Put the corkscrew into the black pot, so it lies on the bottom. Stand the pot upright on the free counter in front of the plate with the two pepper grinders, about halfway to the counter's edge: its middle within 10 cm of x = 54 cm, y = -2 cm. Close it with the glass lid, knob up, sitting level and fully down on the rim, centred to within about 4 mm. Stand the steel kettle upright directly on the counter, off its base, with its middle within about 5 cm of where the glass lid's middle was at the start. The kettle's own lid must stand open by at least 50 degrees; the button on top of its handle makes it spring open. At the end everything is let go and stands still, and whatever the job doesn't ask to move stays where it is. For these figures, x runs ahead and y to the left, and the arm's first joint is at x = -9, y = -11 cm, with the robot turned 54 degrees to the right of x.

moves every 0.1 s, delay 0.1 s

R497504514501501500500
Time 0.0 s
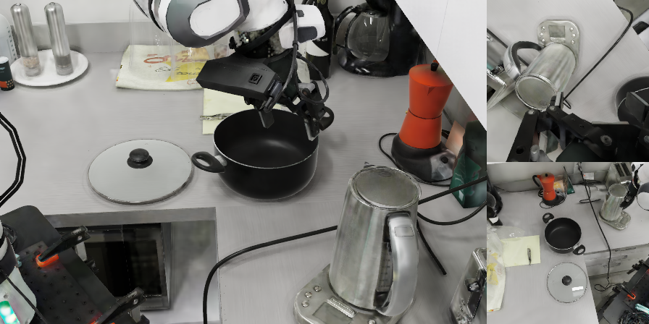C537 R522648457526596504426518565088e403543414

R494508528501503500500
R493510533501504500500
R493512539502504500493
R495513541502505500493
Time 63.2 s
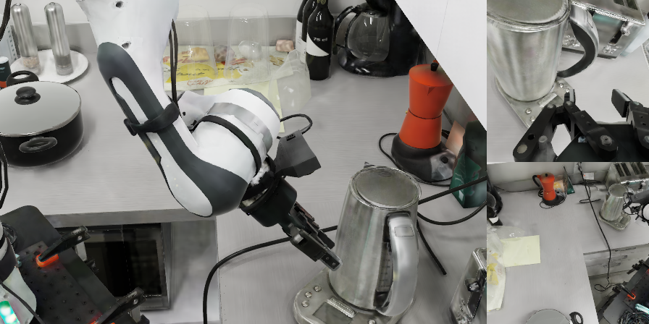C537 R539681420572568485507472404057e432550417

R512509492503499502500
R509508498503500503500
R506507501504501503500
R503506502504501504500
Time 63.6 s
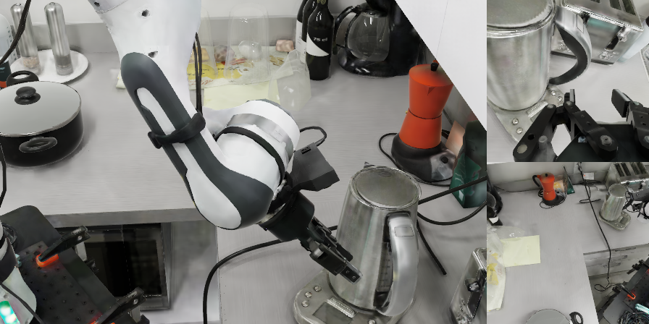C537 R546683416573567486508471405057e438552416

R500505501504501504500
R499504500504501504500
R498504500504501504500
R498504500503501504500
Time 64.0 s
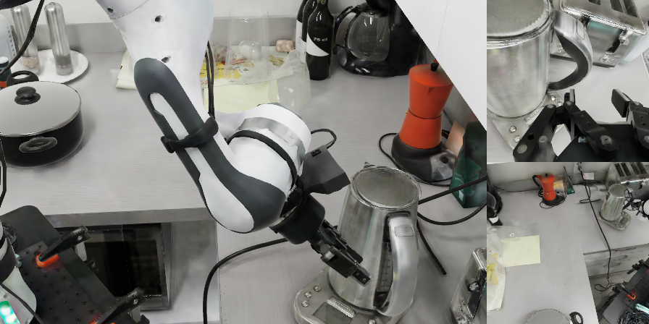C537 R550684416573567486508471405057e441554416

R495503500503501504500
R492503501503500504500e499499490
R490502501503500504500e497498490
R489501500503500504500
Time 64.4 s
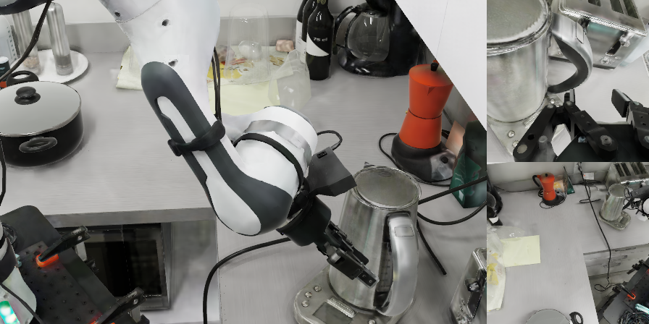C537 R551685416573567486508472404057e442555416

R489501500503500504500
R488500502502500504500
R490499502502500503500
R493498502
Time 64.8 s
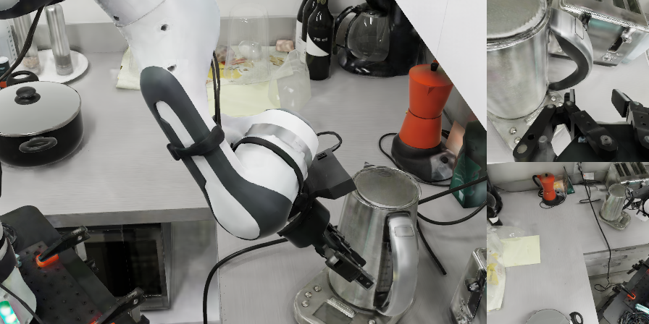C537 R550686416572568488509473404057e442555414

R495497501
R496496500
R497496499
R497497499
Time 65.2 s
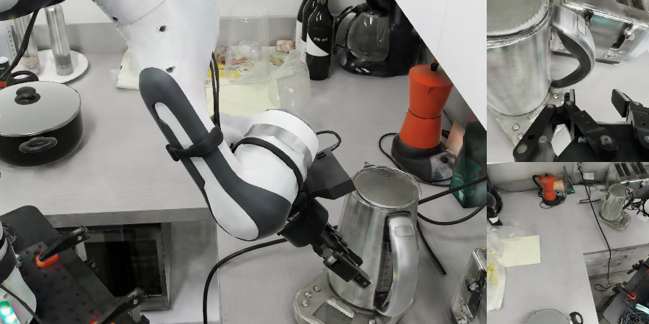C537 R549686416571570488509475404057e442555413

R497498499
R497499499
R497500499
hold
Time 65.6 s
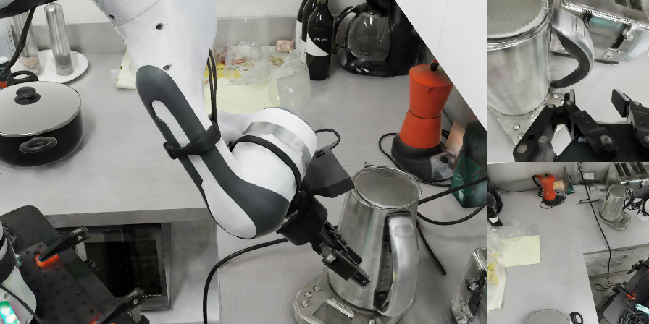C537 R549685416571570488509475404057e441555414

hold
hold
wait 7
R511507501
R520514502
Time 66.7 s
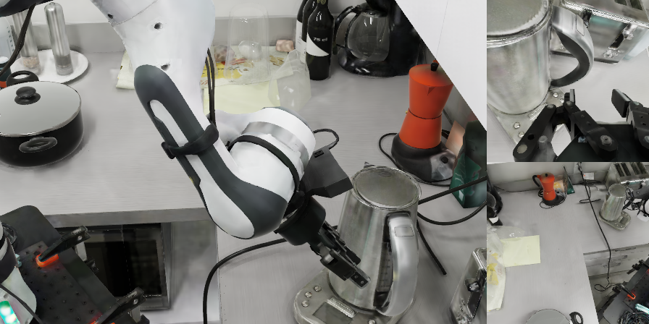C537 R548685416571570488509475404057e441555414

R529520504499500500500
R537525506
R541526507
R543524508
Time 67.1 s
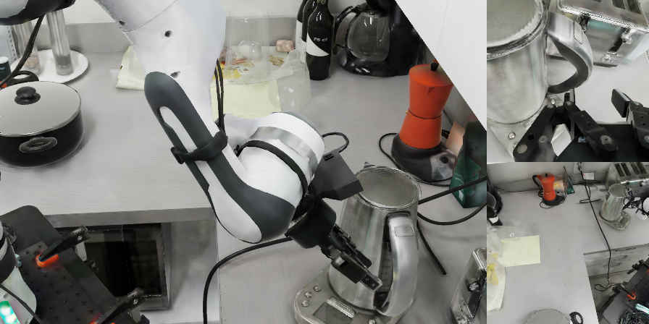C537 R554687416572568487507473404057e445557413

R539520508
R535517508
R529515509501499503500
R524513509501498503500
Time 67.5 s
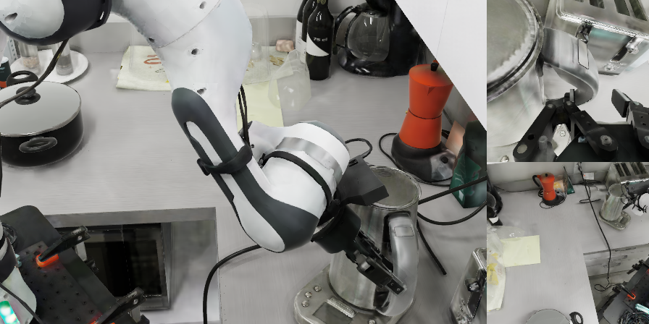C537 R563689416572567485506473404057e451562413

R517512508501498503500
R511512508501498503500
R507511507501498503500
R506510507501498503500
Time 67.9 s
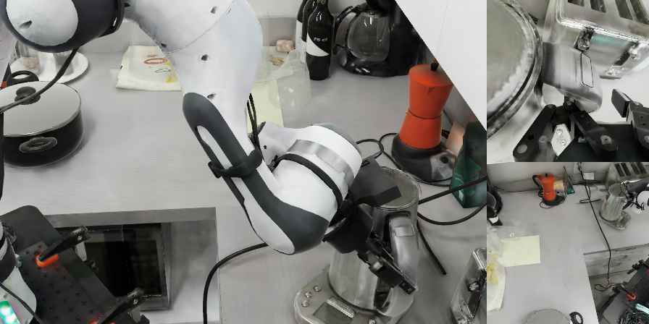C537 R567690416572567485506472404057e454564414

R505510506501498503460
R505510506501498503460
R504509505501498502460
R504507502500499501460
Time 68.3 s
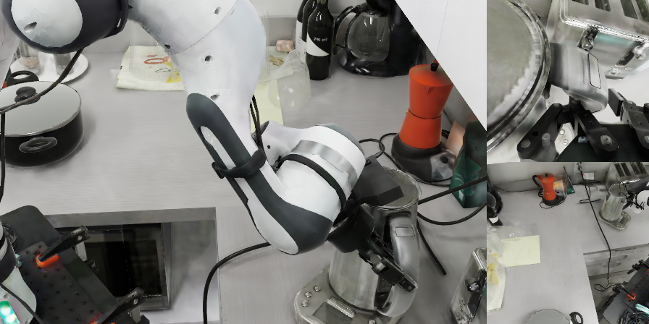C537 R568691418571569486508473404040e455565414

R504504499500500501465
R502503500501500500466
R501503501501500500466
R500503501501501500466
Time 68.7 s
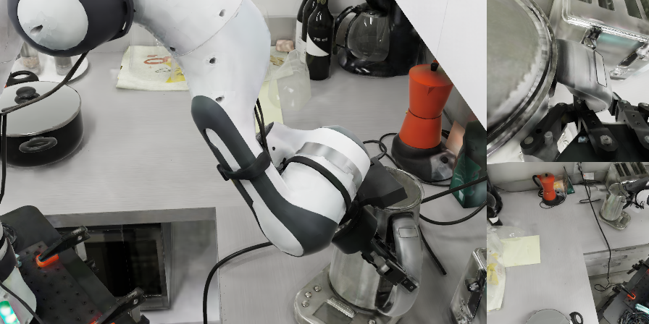C537 R568692418571569487509473404034e456566415

R500503501
R500503501
R500503501
R500503501
R500492501
R500482501
R499470504
R497458506
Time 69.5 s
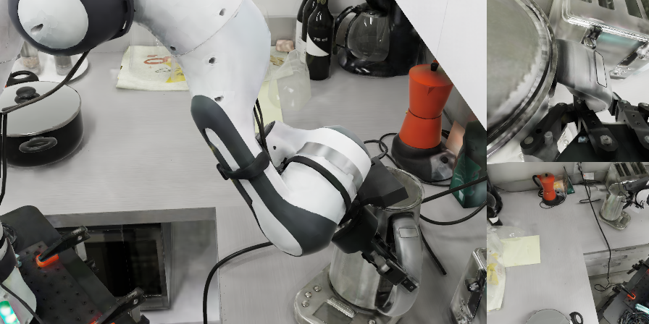C537 R568692418570570486509473404034e456566415

R493446513
R489435520502500497490
R490438518502500496490
R489447512502501495490
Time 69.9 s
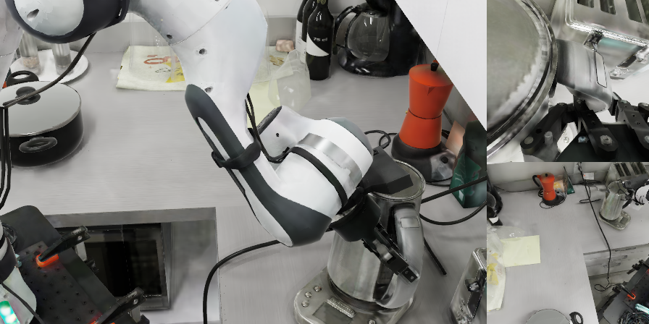C537 R568687420568572486510472405034e454564418

R489458505502501496490
R489467500502502496490
R491470498502502497490
R492470499502502496490
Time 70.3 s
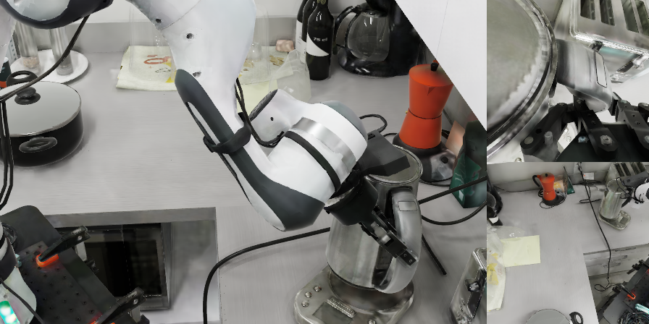C537 R567683423569572487511472405034e451562420

R495468500502502496490
R498469501502502496490
R502472501502501496490
R504478500501501496490
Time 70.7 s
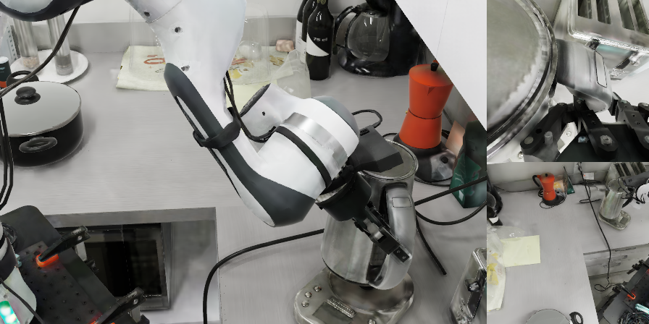C537 R565679423569571487509473404034e448559419

R504487500
R503497499
R503503499
R503505499
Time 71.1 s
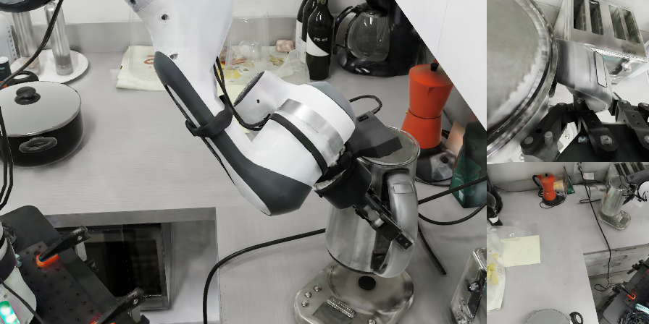C537 R565674423571570487508474404034e445557419

R504505500
R505504500
R505504501
R504503501
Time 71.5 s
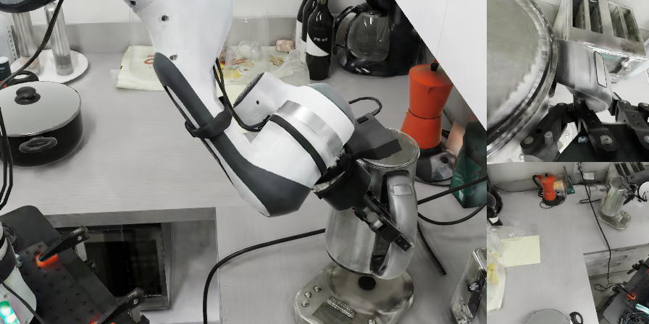C537 R565674422571570487508474404034e445557419

R504502501
R504500501
R504499501
R504499500
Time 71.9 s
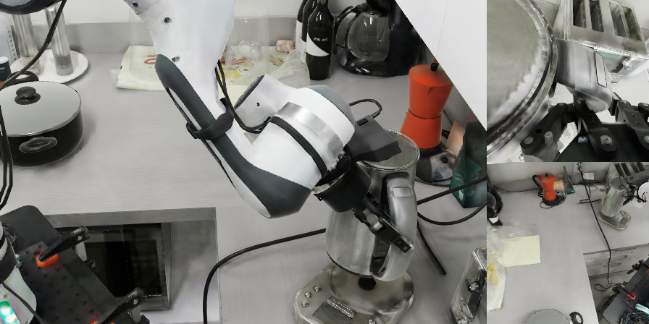C537 R565675423571570486508473404034e445557419

R503499500
hold
hold
hold
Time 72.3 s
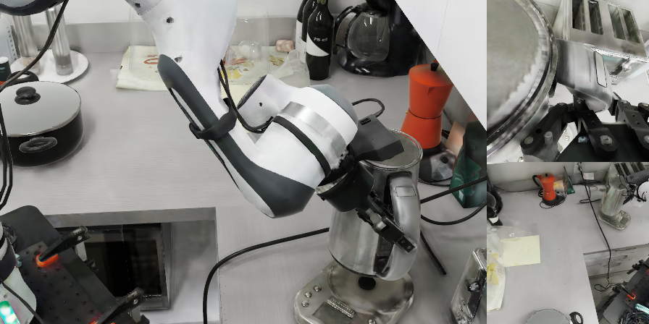C537 R566675422571569486508473404034e446558419

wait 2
R487500511500501501490
R476500520500503501490
R471499524500504501490
R462497528499505500490
R456493527498506499490
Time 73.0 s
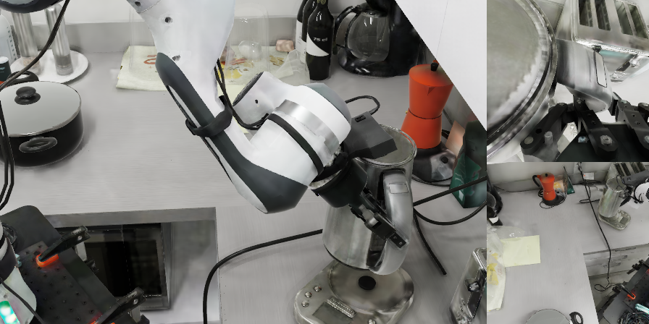C537 R563677428570570487506475403034e445557421

R451490526497507499490
R456489518497507500490
R455488516497507500490
R454488516497507500490
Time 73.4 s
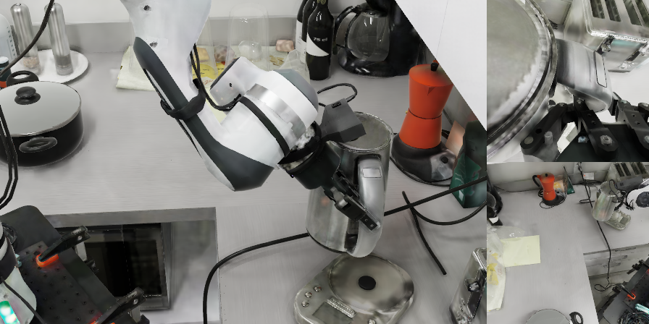C537 R554677439569570484501476403034e439554424

R451489517497507500490
R457489513496506500490
R456490514496506500490
R455489515496507500490
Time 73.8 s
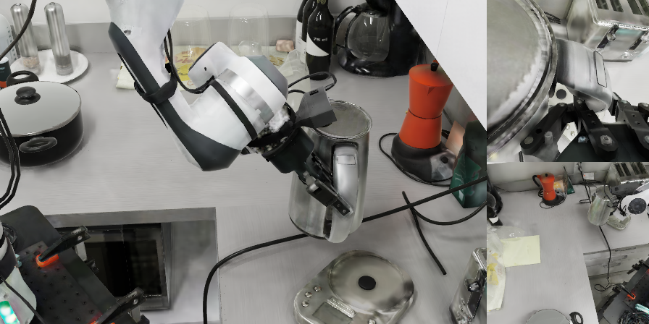C537 R545677447568570480496477403034e433551426

R452490517496507500490
R458489512496506500490
R456489512496505500490
R455489511496506500490
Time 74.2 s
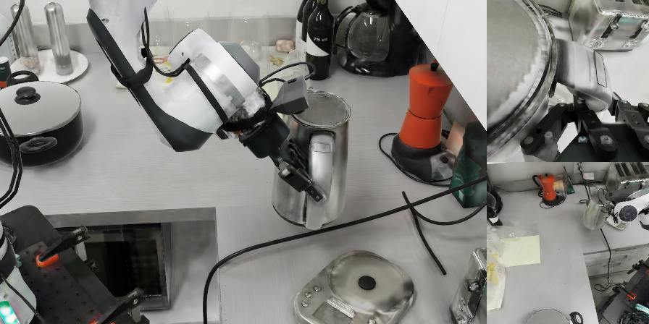C537 R535677455567571476490477403034e428549428

R453489513496507500490
R459490509496506499490
R458490510496506499490
R456490509496507499490
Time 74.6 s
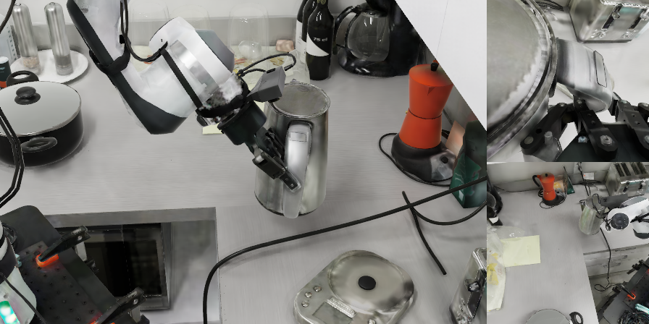C537 R525677463565571473486476404034e423547429

R453490511496509499490
R459490507497507499490
R458490508497507499490
R457490507497507499490
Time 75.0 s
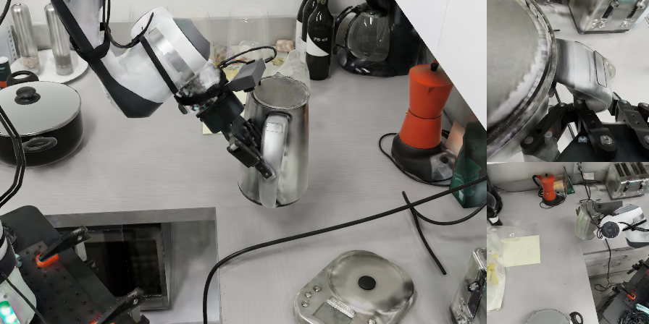C537 R514677471563571469480476405034e420547432

R454490508496508499490
R460490504496507499490
R459490505496506499490
R458490505496507499490
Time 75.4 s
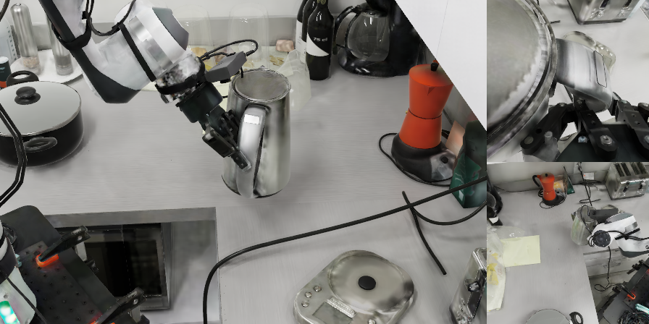C537 R504678478561571466475477406034e417546434

R455490506496507499490
R462490503495506499490
R461490504495506498490
R461490505495506498490
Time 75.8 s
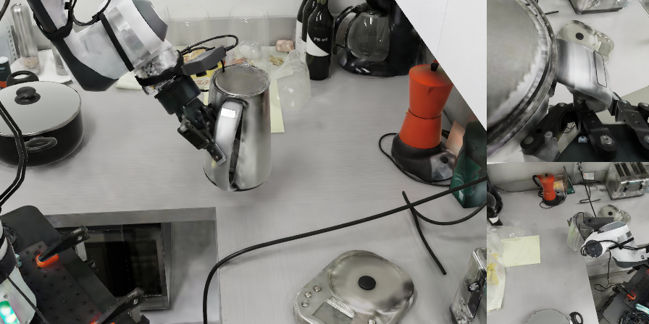C537 R493678484559572463470477408034e415546436

R458490507495507498490
R465491505495506499490
R464493506495506499490
R463495507495507499490
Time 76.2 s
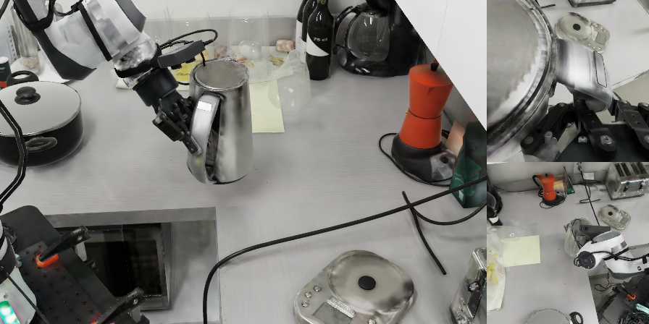C537 R481678490557572460465477409034e412546438

R459496508495508500490
R465497506494506500490
R464497506494506500490
R462497506494507499490
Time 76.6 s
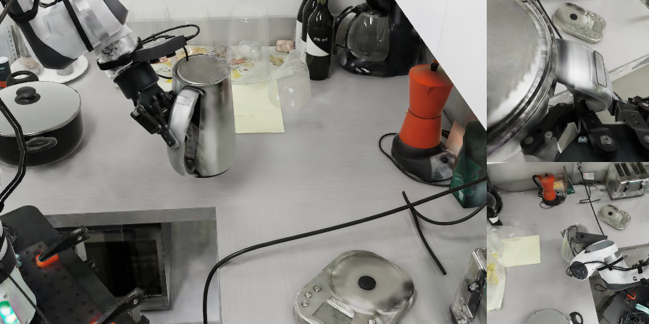C537 R470678495555572458460478411034e411547441

R458497507494508499490
R465497504494506499490
R463497505493506500490
R462497505493507500490
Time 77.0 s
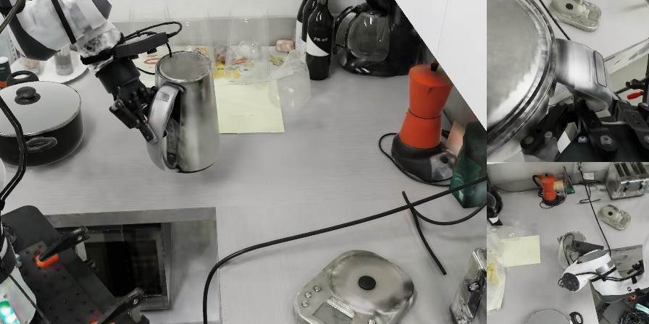C537 R460679501552573455456479413034e412549445

R458496506493507499490
R464496503493506499490
R463496504493506499490
R461497504492507499490
